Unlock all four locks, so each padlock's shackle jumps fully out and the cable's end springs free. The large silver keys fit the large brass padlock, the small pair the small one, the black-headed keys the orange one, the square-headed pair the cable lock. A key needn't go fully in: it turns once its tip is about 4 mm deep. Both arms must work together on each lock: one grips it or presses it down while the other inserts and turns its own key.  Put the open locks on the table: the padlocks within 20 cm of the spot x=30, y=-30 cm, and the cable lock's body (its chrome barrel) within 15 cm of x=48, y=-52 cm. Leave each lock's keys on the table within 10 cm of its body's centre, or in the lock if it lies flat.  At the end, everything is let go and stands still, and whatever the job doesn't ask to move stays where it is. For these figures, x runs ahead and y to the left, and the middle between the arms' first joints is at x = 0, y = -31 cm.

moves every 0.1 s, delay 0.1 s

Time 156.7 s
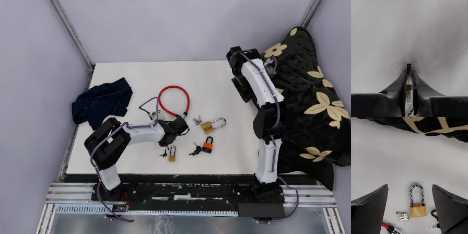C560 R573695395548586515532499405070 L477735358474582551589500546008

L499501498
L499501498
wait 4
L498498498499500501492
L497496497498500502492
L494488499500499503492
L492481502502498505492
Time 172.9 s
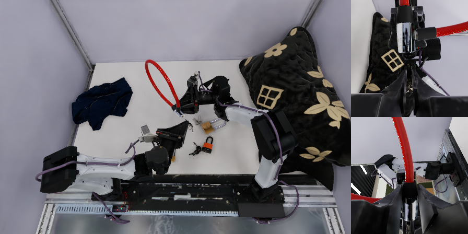C560 R493673365400502492502600498025 L504672347526501597502400501008

R500498499 L495501505
R500498499 L496501503
R500498499 L496501502
L496501502
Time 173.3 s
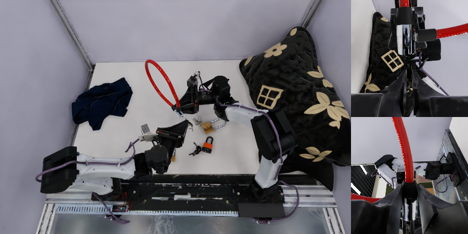C560 R493673365400502492502600498025 L504672348527501596502400501008

L496501502
L497503501
L498505500
L499506500
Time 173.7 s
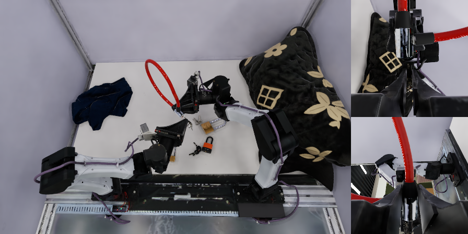C560 R493672364400502492502600498025 L503671349526500596501400500008

L500504500
L500502500
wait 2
L499501501
L498502503
L497502504
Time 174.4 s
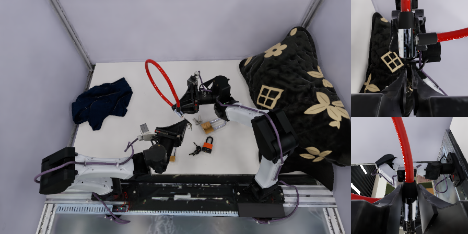C560 R493672364400502492502600498025 L503672349527501596501400501008

L497501502
hold
hold
hold
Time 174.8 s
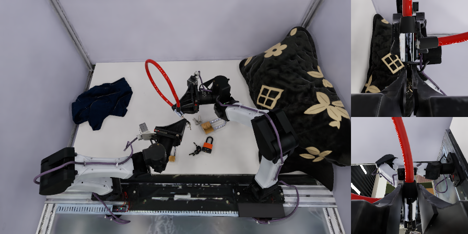C560 R493672364400502492502600498025 L502672350526501597502400501008

hold
hold
L499500501
L498500503500499500492
L497500504
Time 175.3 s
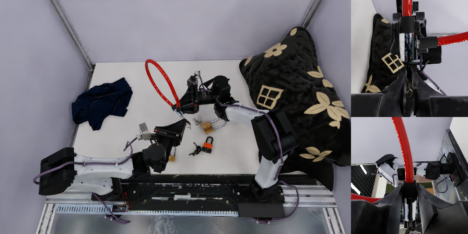C560 R493672364400502492502600498025 L502672350526501596502400501008

L496500505500498500492
L496500506500498500492
L496500506500497500492
L496500506
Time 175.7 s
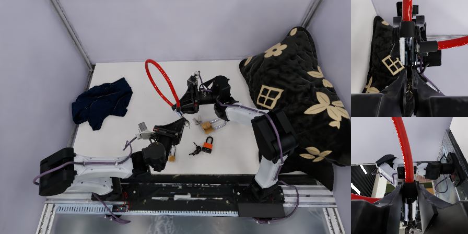C560 R493672364400502492502600498025 L501672351525501597502400501008

L495500506
L496500505
L496500504
L497500502
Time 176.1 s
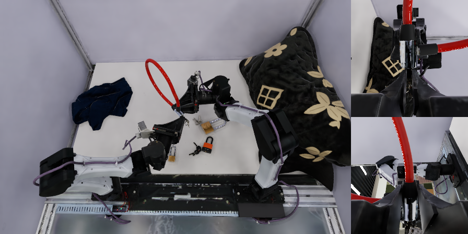C560 R493673365400502493502600498025 L500672352524501597502400501008

L498500502
L498500502
L498500502
L498500501
L498500501
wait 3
R501510498496499494490 L496517500494499511492
R502520497493499487490 L494534499488499523492
R502518497495499485490 L493530498486499525492
R504509497500500486490 L493522499487499524492
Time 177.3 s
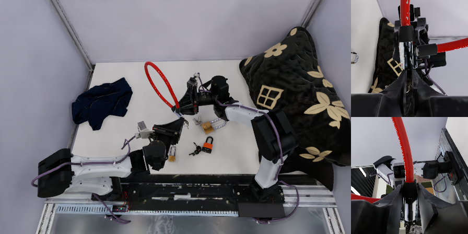C560 R492676364401507492508600494025 L500675352524507597508401505008

R505501497506500489490 L493515499488499521492
R506498497509500490490 L492513499489499519492
R505497498510499490490 L491513499488498519492
R505498497510499490490 L490512499488498518492
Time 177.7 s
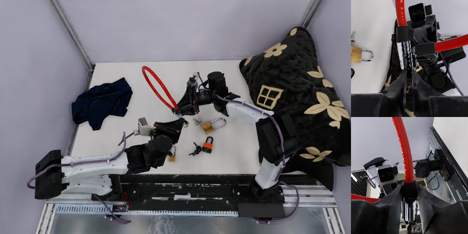C560 R493677364402517492517598496025 L500675352523518595520403514008

R505498497510499491490 L489511499488498518492
R507499498511499491490 L490512499489499518492
R507500499511499490490 L490512500489498519492
R507499499511499490490 L489511500489498519492
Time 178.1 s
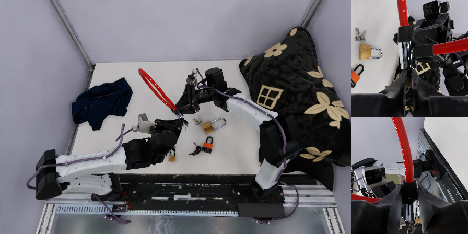C560 R492676364404527493527596506025 L499674351522530593530407523008

R504493501513498493490 L494500503492497514492
R502487502515497497490 L499490506495497508492
R502488501512497499490 L499492506497497506492
R502493500508498500490 L499495504498498504492
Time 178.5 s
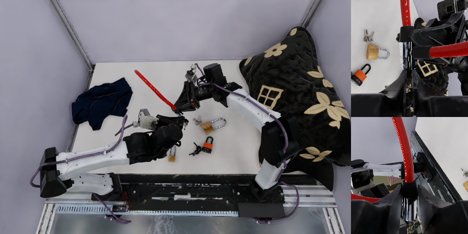C560 R492674365406533496532593518025 L499672353517538591537412530008

R502498497503498499490 L499499501499499503492
R502499497
R502499497
R502498497
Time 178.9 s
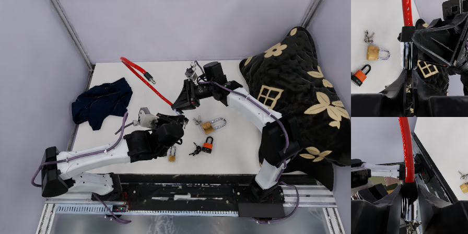C560 R492673365406533496532592521025 L499671353516539591537412531008

R502498497 L498499501
R501498497 L498499501
R501498497 L498499501
R501498498 L498499501
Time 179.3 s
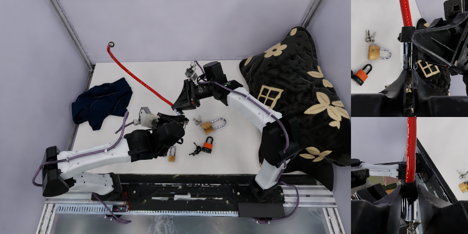C560 R493673365406534496533592522025 L500672353516540590538413532008

R501498498 L498498501
R500497499 L498498501
R500497499 L498498501
R500498499 L498498501
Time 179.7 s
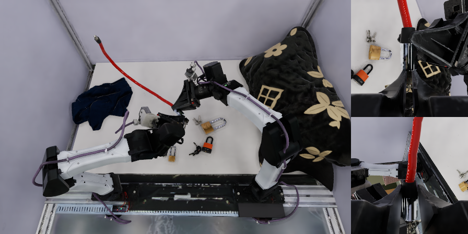C560 R493673365406534496533592522025 L500672353516540590539414532008

R500498499 L498498501
R500498499 L498498501
R500498499 L498499501
R500498499 L498499501
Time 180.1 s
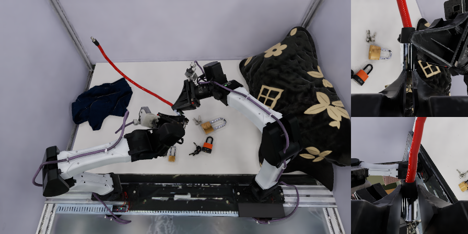C560 R493673365406534496533592522025 L500672353516540590539414532008

L498499501
L498499501
L498499501
L498499501
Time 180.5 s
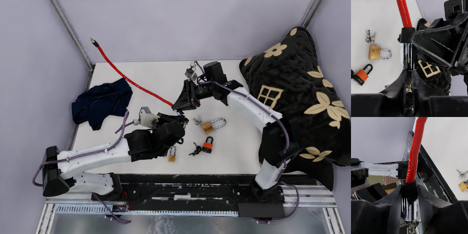C560 R493673365406534496533592522025 L500672353516540590539414532008

L498499501
L498499501
L498500501
L498500501
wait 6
L500500499
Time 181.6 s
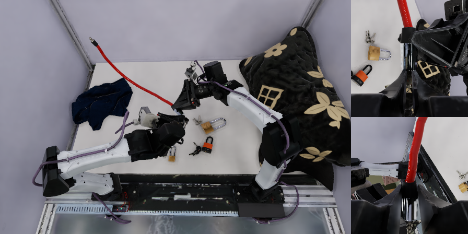C560 R493672365406534496532592523025 L500671353516540590539413532008

L501500498
R500501500 L503500496500501500492
R499501501 L504501494500502500492
R498501503 L507501491499504500492
R497502505 L510501489499505500492
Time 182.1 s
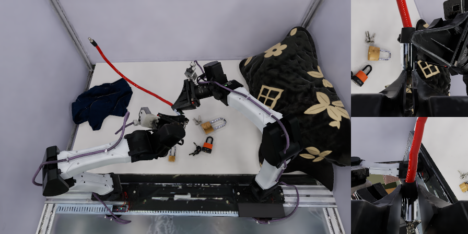C560 R493672364406533495531592523025 L500671353515539591539413531008

R494502509 L512502485499507500492
R492503513 L515502483498508500492
R489504518501503499490 L515504482497509500492
R486507524501503499490 L518507480496510500492
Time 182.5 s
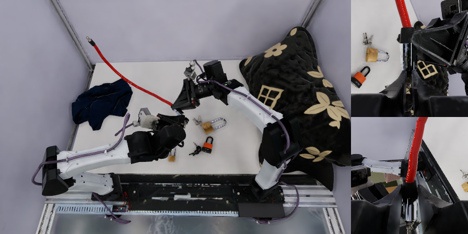C560 R492670364405532493529593524025 L499669352514536592538412528008

R491515530503506498490 L519510480494511500492
R496521535504509497490 L520512480493512500492
R508537541505514494490 L520512483493512500492
R517551548505517491490 L520509485493511498492
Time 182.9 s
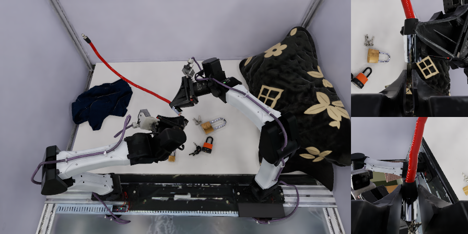C560 R491668366405530493527593526025 L499669351513535593541413527008

R527566551503520486490 L521508486494511497492
R534575550501522481490 L521507486494511497492
R537568548500522478490 L520507487494510496492
R539560545499522475490 L518506489494509496492
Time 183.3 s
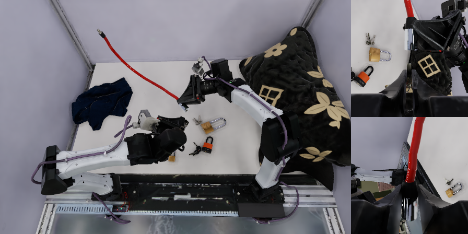C560 R499676375407535506535590526025 L500670349515536592542413527008

R541551544500522474490 L515505492495507497492
R542543545501521473490 L512504494496506497492
R543535548504521472490 L509503496497504498492
R545531550505520471490 L505501498498502498492
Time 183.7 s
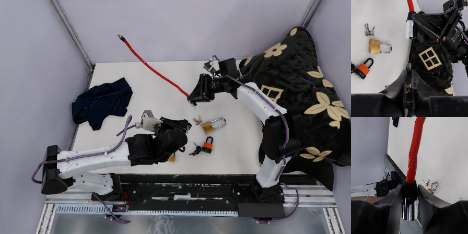C560 R510683384416550521553582521025 L503671347521539590542414528008

R546530551506520470490 L502501499
R548530552506521469490
R548533559509522469490
R548534566513523470490
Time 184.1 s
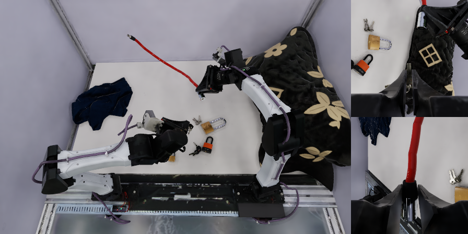C560 R520683396430561537571568521025 L504672347523540589542414528008

R548555567513525469490 L499498501
R549574567513526469490 L499499501
R546589553508527466490
R544599538503528464490
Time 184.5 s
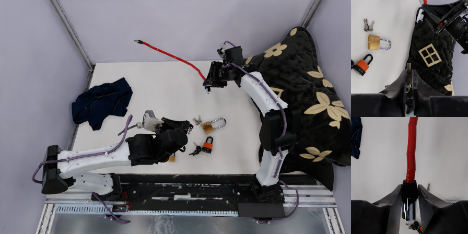C560 R530691409452569554586548516025 L504672347523540589541414529008

R537594520499527463490
R529584508498525462490
R517569503498521465490
R512559502498518468490
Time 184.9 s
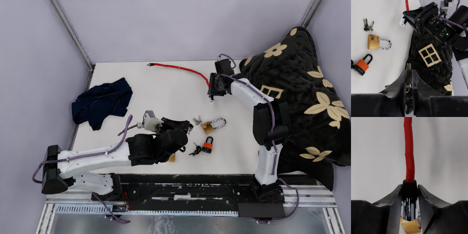C560 R537712412479580557597524502025 L504672347523540589541413529008

R509551504498516476490
R507542507499514482490
R508532508501511488490
R508527507501510491490
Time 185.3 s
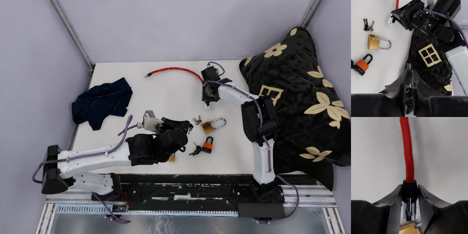C560 R533725411495583555600507498025 L504672347523540589541413529008

R510526506501509492490
R510528505501509491490
R511529504501509491490
R512530503500509491490
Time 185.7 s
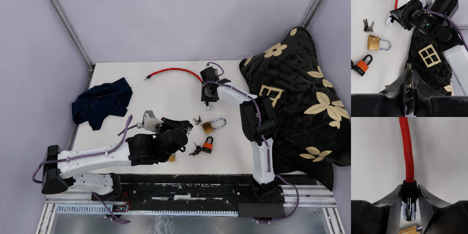C560 R532726411495583555600507498025 L504671347522540589541413529008

R512530502500509491490
R513531500499509491490
R513531499499509490490
R513531499499509490490
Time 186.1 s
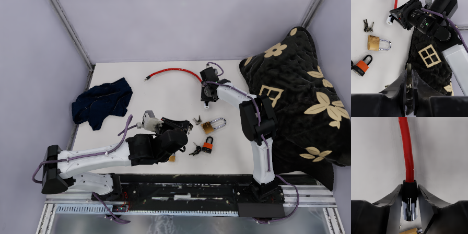C560 R532726412495583556600507498025 L504671347522540589541413529008

R514531498499509490517
R514530498499509490517
R514530498499509490516
R515532496497509490500
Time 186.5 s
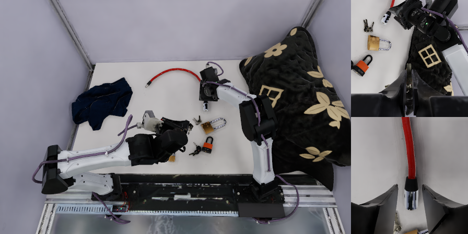C560 R531726413494582557600508498040 L504671347522540589541413529008

R517531494496509489500
R518526494496508489500
R518514496499507491500
R515502499501505493500 L506497498500503498492
